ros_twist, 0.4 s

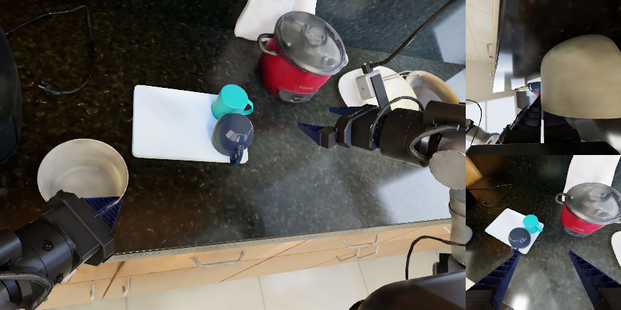R 493 -270 188, 68 31 -67, 41 -91 -1, 103. L 367 125 79, 57 -61 -55, 78 61 12, 6. Camera 150 193 701, 41 -40 -82, -18 -91 36

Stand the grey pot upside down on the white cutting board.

right_twist: {linear: {x: 0.000, y: 0.000, z: 0.000}, angular: {x: 0.00, y: 0.00, z: 0.00}}
right_gripper: {position: 0.103}
left_twist: {linear: {x: 0.011, y: -0.004, z: 0.062}, angular: {x: 0.19, y: -0.16, z: -0.17}}
left_gripper: {position: 0.000}
